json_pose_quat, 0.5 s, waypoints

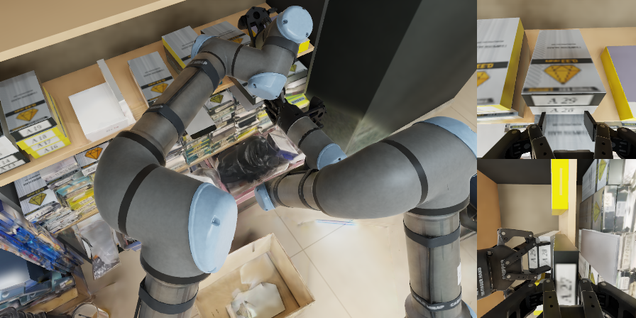R 692 -73 828, 84 54 -5, -4 -2 -100, 29. L 773 -26 859, 52 31 -80, 51 -86 0, 60. Camera 2 -1 1538, 54 0 -84, 0 -100 0
{"right": {"position": [0.692, -0.073, 0.828], "rotation": [0.605, -0.635, 0.349, -0.330], "gripper": 0.029}, "left": {"position": [0.773, -0.026, 0.859], "rotation": [0.085, -0.914, -0.252, -0.306], "gripper": 0.060}}

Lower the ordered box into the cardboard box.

{"right": {"position": [0.592, -0.173, 0.838], "rotation": [0.592, -0.690, 0.293, -0.295], "gripper": 0.000}, "left": {"position": [0.738, -0.041, 0.864], "rotation": [0.085, -0.915, -0.252, -0.304], "gripper": 0.061}}
